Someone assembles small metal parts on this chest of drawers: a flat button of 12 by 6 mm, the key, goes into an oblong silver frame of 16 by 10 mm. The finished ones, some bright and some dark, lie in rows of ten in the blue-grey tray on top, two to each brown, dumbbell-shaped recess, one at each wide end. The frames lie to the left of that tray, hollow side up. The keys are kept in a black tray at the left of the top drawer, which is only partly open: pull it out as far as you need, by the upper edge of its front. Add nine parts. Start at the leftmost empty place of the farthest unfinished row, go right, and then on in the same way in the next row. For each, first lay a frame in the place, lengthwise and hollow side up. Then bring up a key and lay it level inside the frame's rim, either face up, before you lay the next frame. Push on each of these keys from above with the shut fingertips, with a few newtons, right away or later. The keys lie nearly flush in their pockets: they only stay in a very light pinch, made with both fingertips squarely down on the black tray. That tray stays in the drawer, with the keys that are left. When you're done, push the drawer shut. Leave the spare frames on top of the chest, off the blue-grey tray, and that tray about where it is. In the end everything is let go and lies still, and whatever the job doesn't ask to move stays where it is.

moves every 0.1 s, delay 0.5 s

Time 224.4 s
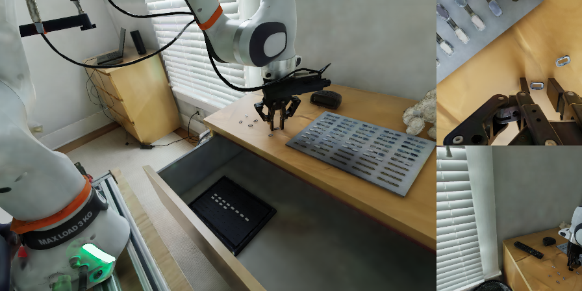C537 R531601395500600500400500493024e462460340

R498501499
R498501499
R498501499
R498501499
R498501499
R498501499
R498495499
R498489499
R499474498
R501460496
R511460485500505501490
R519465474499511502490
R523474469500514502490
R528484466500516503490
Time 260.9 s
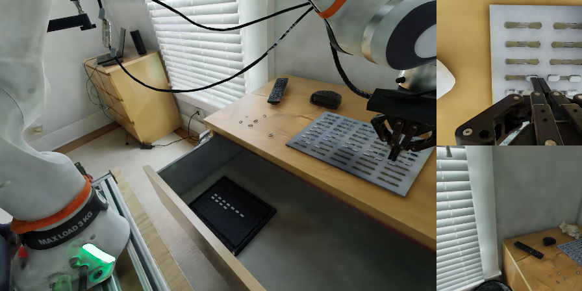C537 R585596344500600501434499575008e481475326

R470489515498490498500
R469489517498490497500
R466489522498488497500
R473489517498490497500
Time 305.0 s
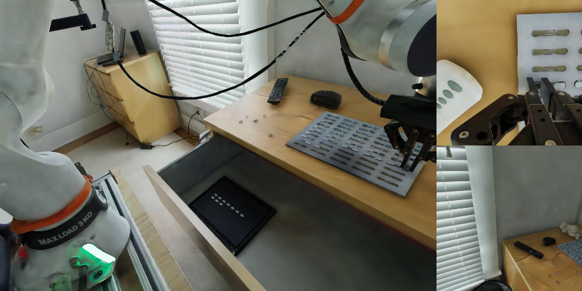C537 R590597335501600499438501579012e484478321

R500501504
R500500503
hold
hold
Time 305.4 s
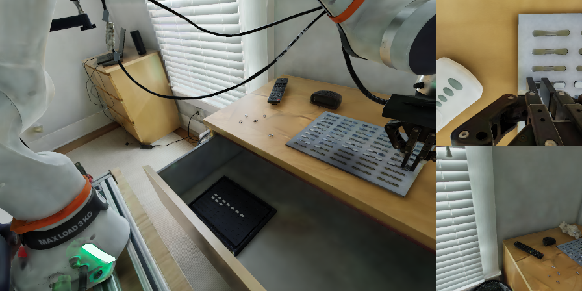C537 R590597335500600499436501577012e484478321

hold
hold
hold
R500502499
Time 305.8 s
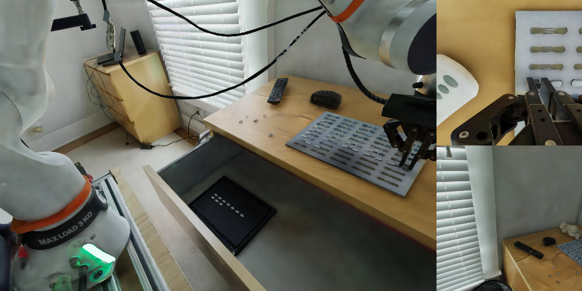C537 R590597337500600500436500577012e484479321

R500503499
R500505499
R500506499
R501505499
R501503499
R502502499
R502501499
R502501500
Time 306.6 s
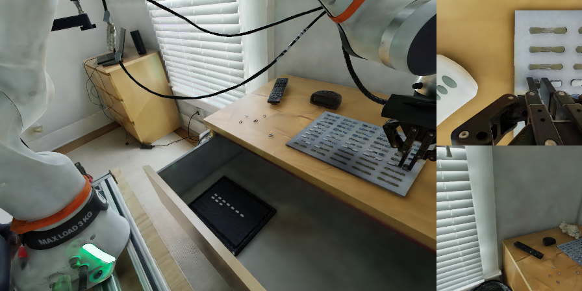C537 R590598337499600500436500577012e484479321

R502501499
R502501500
R502501500
R502501500
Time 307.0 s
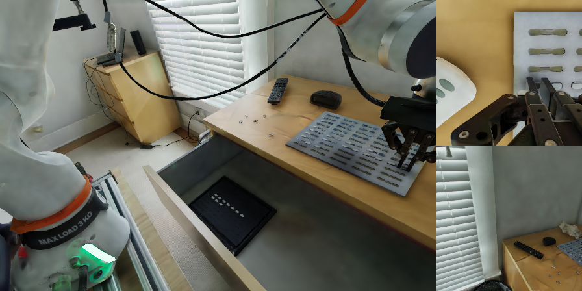C537 R589599337499600500436500577012e484479321

R502500500
R502500500
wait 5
R500500500500500500506
R500500500500500500506
R500500500500500500505
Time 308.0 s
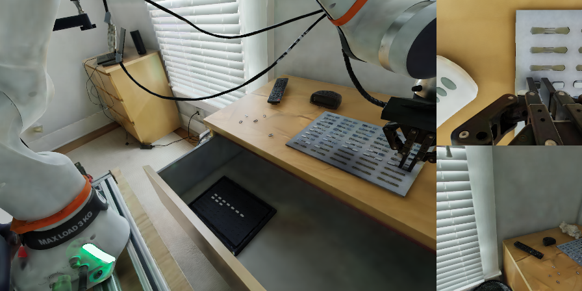C537 R590599337500600500436500577012e485479321

hold
R500498500
R500495500
R500495500500500500481
R499495500500500500481
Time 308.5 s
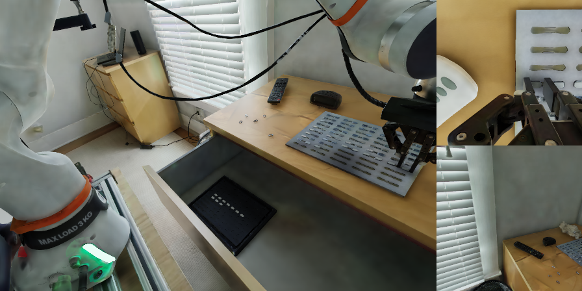C537 R590599337500600500436500577018e485479321

R498496500500500501485
R498497500500500501495
R498497500
R498497500
R497497500
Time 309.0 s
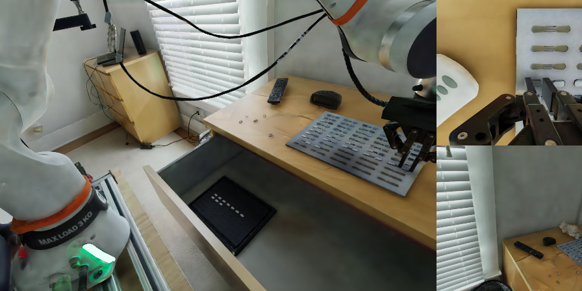C537 R590599337500600500436500577005e485479321

R497498500
R497498500
R497498500
R497498500
R498500500
R499503500
R499506500
R498509500
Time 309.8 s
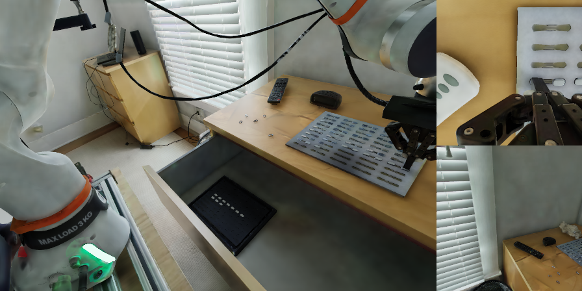C537 R590598337500600500436500577000e485479321

R498509500
R499509500
R499508500
R499507500
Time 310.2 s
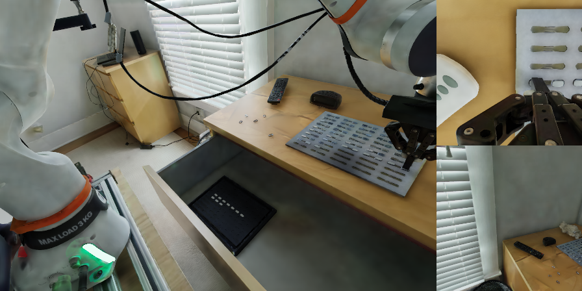C537 R590598337499600500436500577000e485480321

R500506500
R500506500
R500506500
R501504500
R501503500
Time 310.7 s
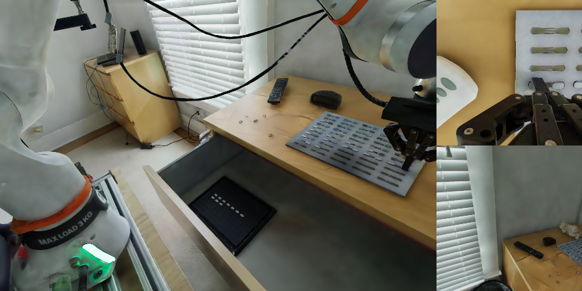C537 R590599337499600500436499577000e485480321

R501503500
R501503500
R501497500
R501490500
R498477504500501499500
R494464508500502499500
R485465519500505499527
R473470529500508500527
R462479535500510501524
R467486526499509501514
R467489525499509501505
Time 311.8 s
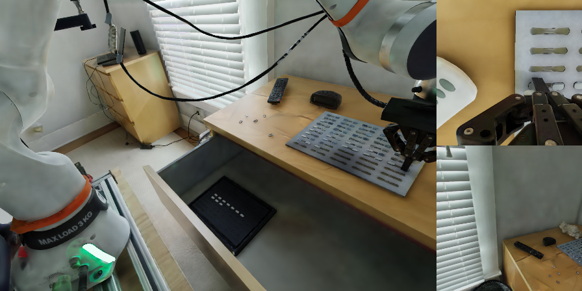C537 R590598337500600500436500577000e484479322

R467490525499510500500
R464490529499512500500
R470489523499510499500
R469488525499510499500
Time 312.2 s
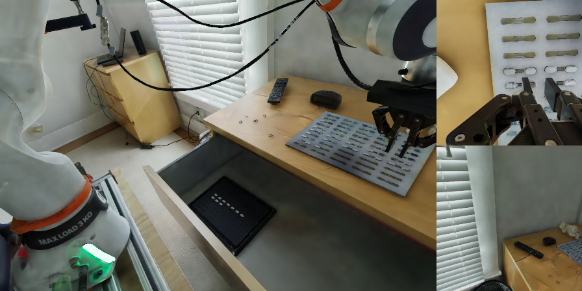C537 R586593345500600501440499580025e481475324

R468488526499510499500
R465489529499512499500
R470489523499510499500
R469489524499510499500
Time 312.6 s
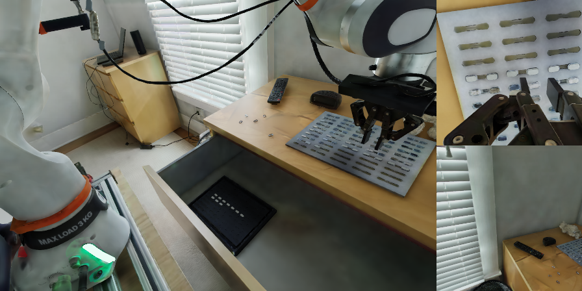C537 R577594356499600501447498585027e477471328

R468489525499510499500
R466489529499511499500
R471489522499509499500
R470489524499510499500
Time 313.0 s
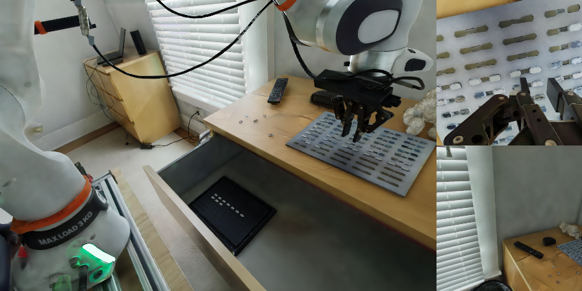C537 R570594365499600501454499589027e474468332

R470489525499511499500
R467489529499512499500
R473489523499509499500
R471490524499509499500
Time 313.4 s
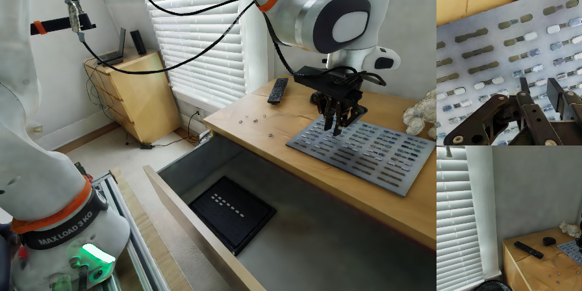C537 R562595375498600501461499592027e471465335

R470490525499510499500
R468490529500512499500
R473490523500510498500
R472490524500510498500
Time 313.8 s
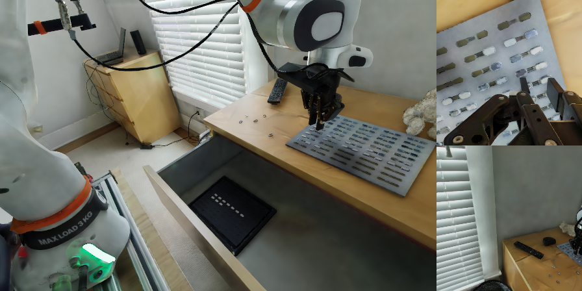C537 R554595384498600500469499595027e467464338

R471490525499510499500
R468490529499511499500
R474489523499509499500
R472490524499510499500
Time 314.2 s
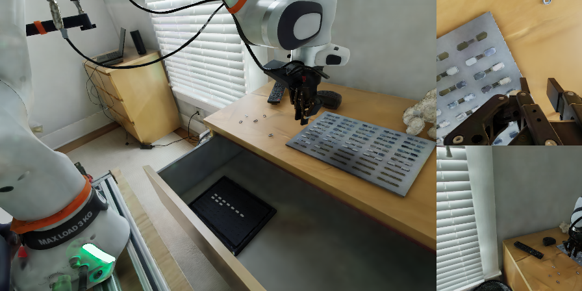C537 R548595392498600500476499597027e465463341

R472490525499510499500
R472490525499511499500
R476490521500509499500
R479494517500509499500
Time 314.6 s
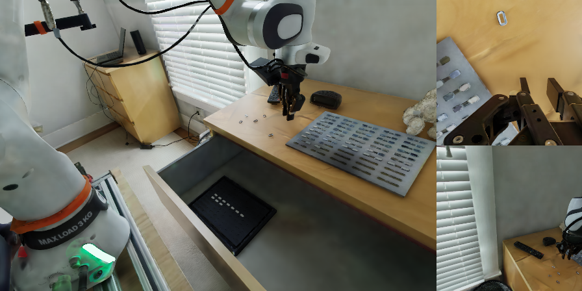C537 R539595402498600500484499599027e461462345

R483497512500508499500
R485499509499508499500
R488500508499507499500
R490500508499506499500
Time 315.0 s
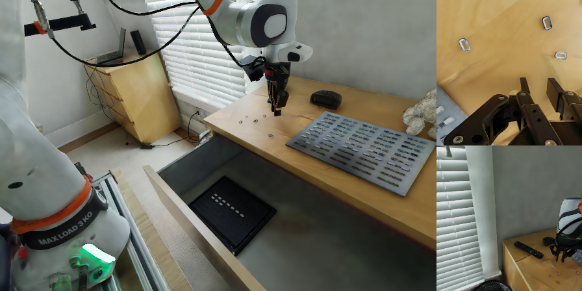C537 R532595411498600500492500600027e459462348

R493499506500505499500
R496501503500505499500
R498503501500504499500
R498505500499504499500
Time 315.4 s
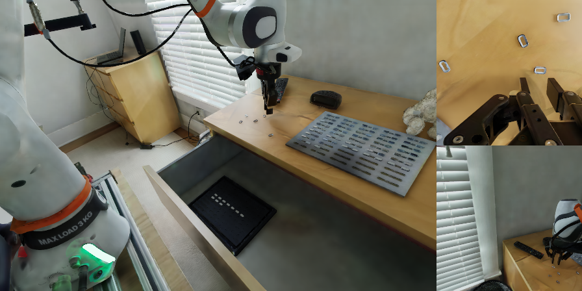C537 R528596415498600500498500600027e457462350

R498507501499504499500
R498505502500504499500
R498502502500503499500
R499499501500503499500
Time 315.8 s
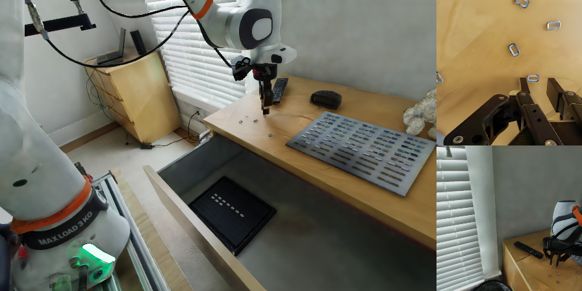C537 R526597416499600500501500600027e457462351

R499496501
R498495501
R498495501
R498495501
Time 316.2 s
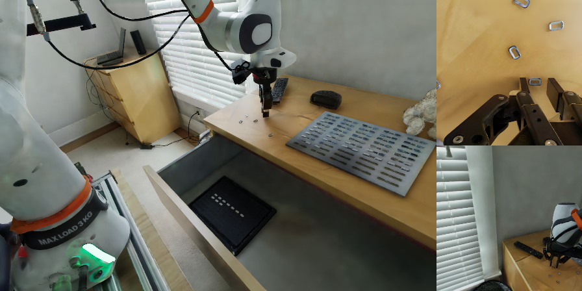C537 R526600416499600500502500600027e458463352

R498495500
R499496499
R499496498
R499497498
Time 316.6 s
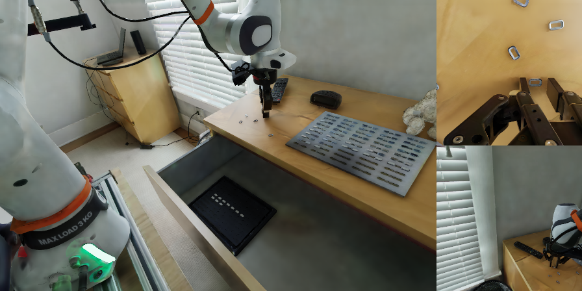C537 R526600417499600500504500600027e458464352

R499498497
R499499498
R499500498
hold
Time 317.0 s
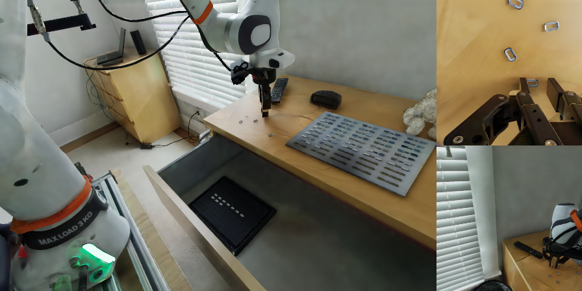C537 R526600417500600501505499600027e457463352

hold
hold
hold
hold
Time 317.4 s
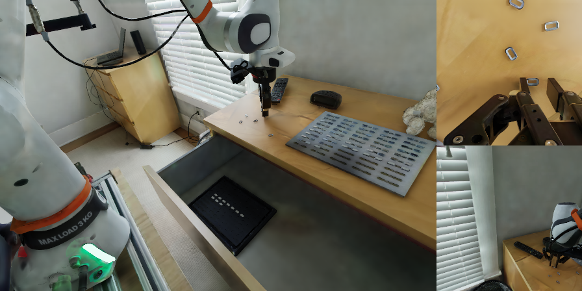C537 R526599417500600501505499600027e457463352

R500502499
R500504498
R500506498
R500506499
R501506500
R502506501
R502507501
R503507502
R503507502
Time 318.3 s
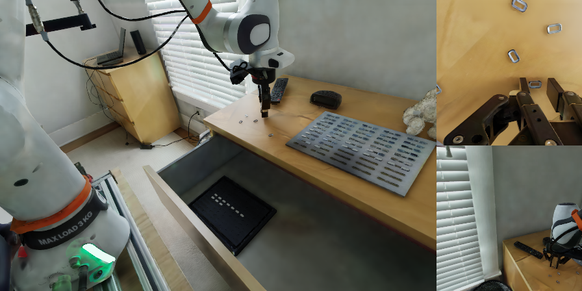C537 R525600416499600500505500600027e457463352

R504506502
R504506502
R504506503
R504506503
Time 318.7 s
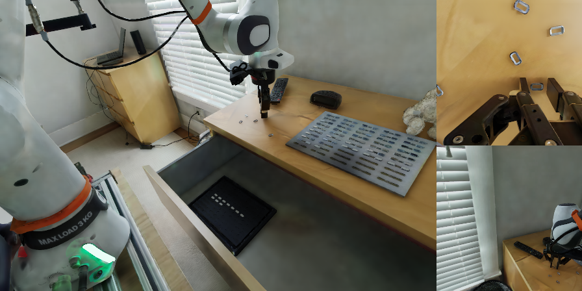C537 R524600416499600500505500600027e457463352

R503506502
R503505502
R502503502
R502501502
R502501502
R501501501500500500480
R500501500500500500480
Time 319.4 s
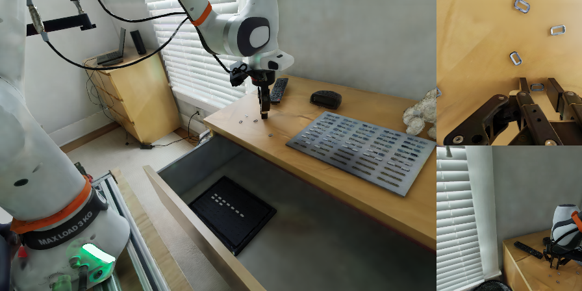C537 R525601416499600500505500600027e457463352

R500502500500500500483
R499502500500500500493
R499502500500500500493
R499502500500500500493
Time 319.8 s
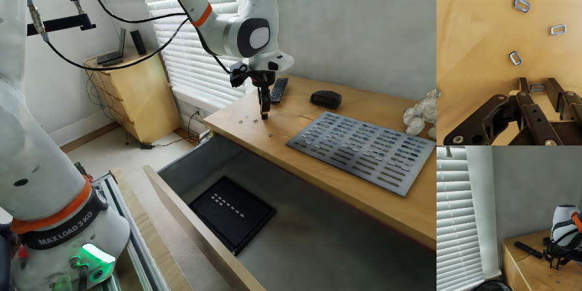C537 R525601416500600500505500600024e457463352

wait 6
R499496500
R499490500
R500476499
R501462497
R509461484500495500490
R516464470499490501490
R518472461498487502490
R519481453498485503490
R518487452498484503490
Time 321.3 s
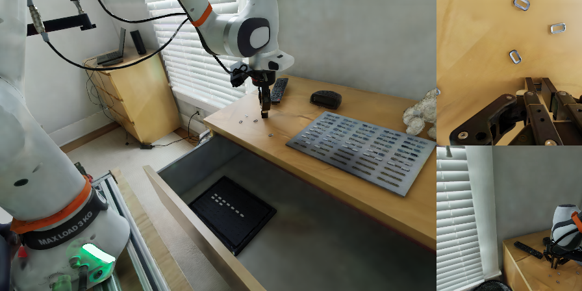C537 R526600417501600501505499600014e457463351

R517490452498483503490
R508490464499486503490
R508489465499486503490
R510489465499485502490
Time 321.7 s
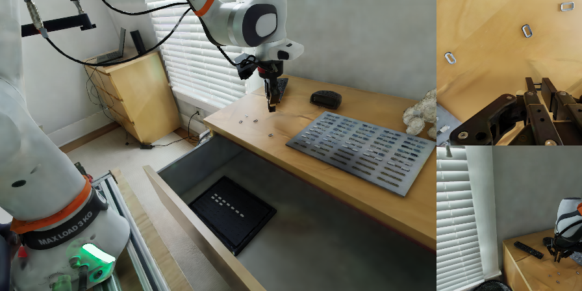C537 R533594410502600501495499600014e457460348

R513489460499484502490
R509489468499487502490
R511490466500487502490
R512491465500485502490
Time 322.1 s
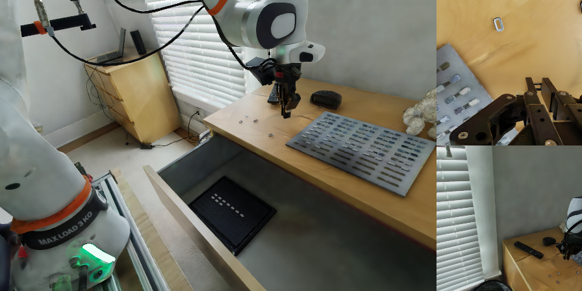C537 R541594398502600500482500598014e460460343

R515491461500483503490
R511491470500487502490
R513492469500487502490
R514493471500486502490
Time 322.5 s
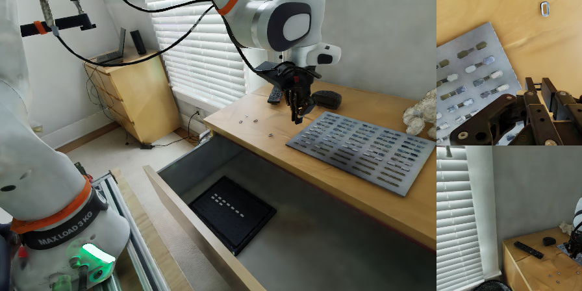C537 R547594388502600500470501595014e462460340

R516493471500485502490
R515493476500488502490
R514497480500488502490
R512499485501489503490
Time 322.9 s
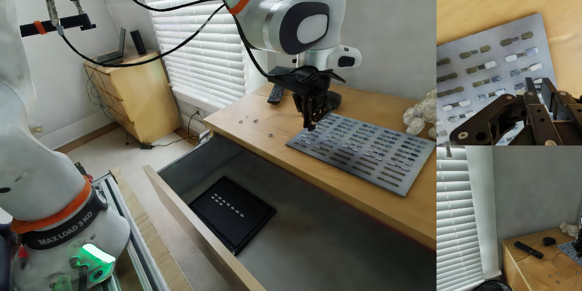C537 R552594377502600500458501591014e464460336

R510501488501489503490
R509501490501491502490
R508500492501492502490
R506497496501494502490
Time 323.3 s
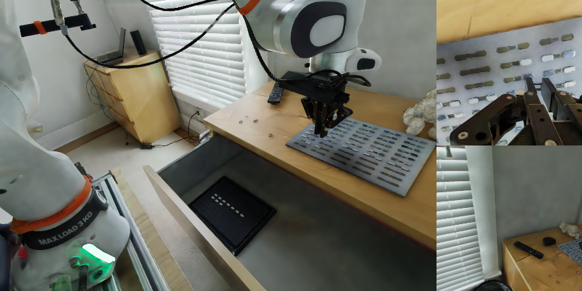C537 R556594369502600499449501586014e466460333

R505498499501494501490
R504499500500494501490
R503501501500494501490
R504503501501495501490
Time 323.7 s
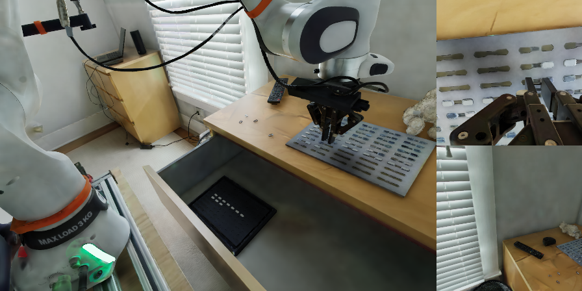C537 R559596364501600499442501581014e468462332

R504501501501496501490
R505498501501497501490
R505495502501497500490
R505493502502497500490
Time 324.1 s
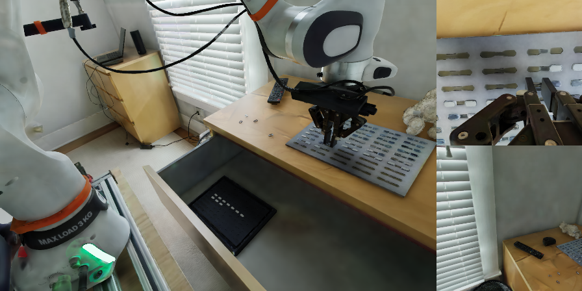C537 R559598363500600499439501579014e469463331

R504493502
R504493501
R503494501
R501495500
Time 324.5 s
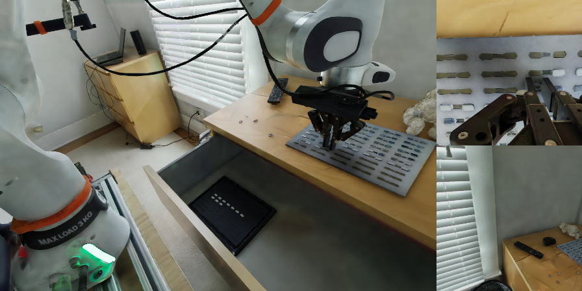C537 R559600363500600499437501578014e470464332

R499497501
R497498501
R497498501
R497498500
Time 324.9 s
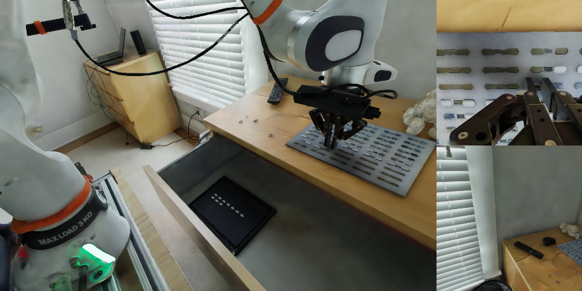C537 R561599363500600500435500576014e471464331

R497498500
R497498499
R497498499
R498498499
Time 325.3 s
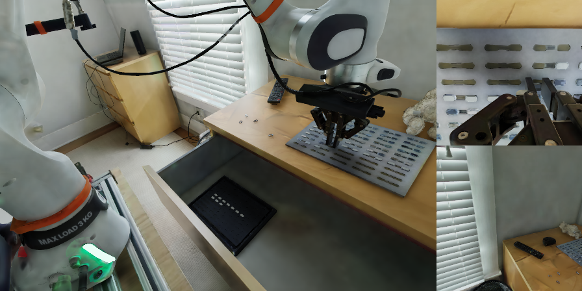C537 R561599364501600500435500576014e471464331

R499498499
hold
hold
hold
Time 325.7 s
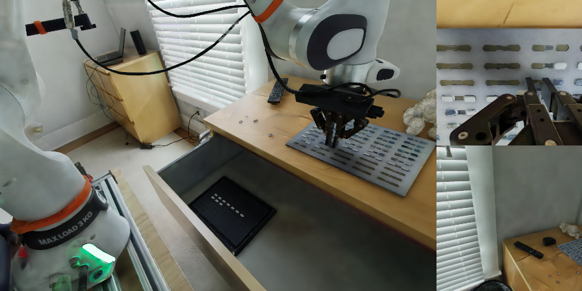C537 R561599364500600501435500576014e471464331

hold
hold
R499502499
R499504499
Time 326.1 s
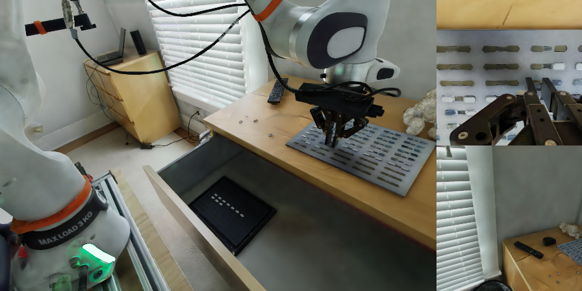C537 R560598364500600501435499576014e471464330

R499506499
R499508499
R499507499
R499507499
R500507499
R500507499
R500507500
R500506500
R501504501
R502502501
R503501501
R503500501
R502500501
hold
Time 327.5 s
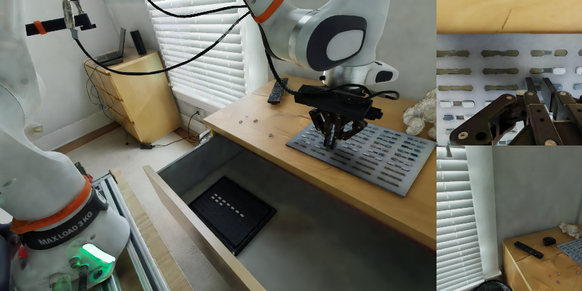C537 R559600363498600500435499576014e471464331

hold
hold
hold
R500500500499500500514
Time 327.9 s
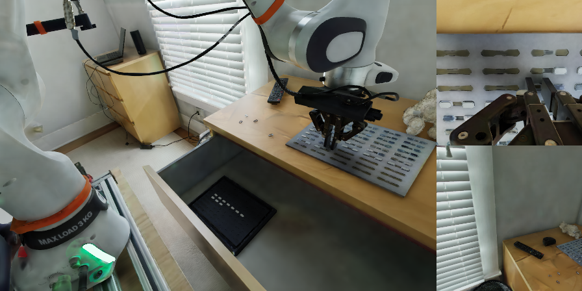C537 R560600363499600501435499576014e471464331

R500500500499500500509
R500500500499500500509
hold
R500494500
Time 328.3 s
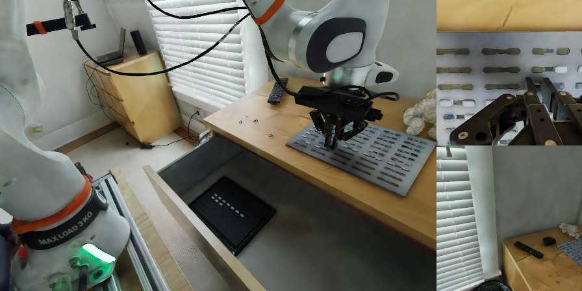C537 R560600363500600501435499576014e471464331

R500488499
R500476499
R500464499
R499460498
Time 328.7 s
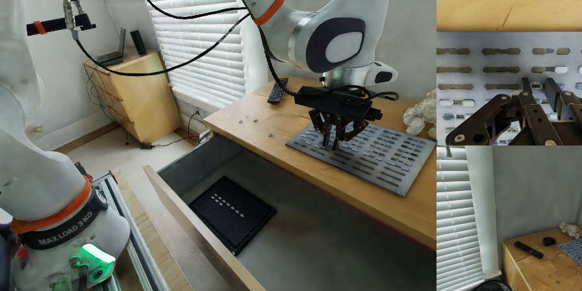C537 R560600364500600500435500576023e471464331

R496461498
R495472497
R494482497
R493490498
R493494498
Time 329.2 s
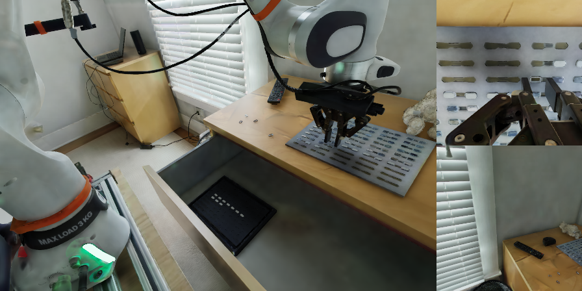C537 R562595364501600501435500576023e469463331

R493495498
R493495498
R495494498
R497494499
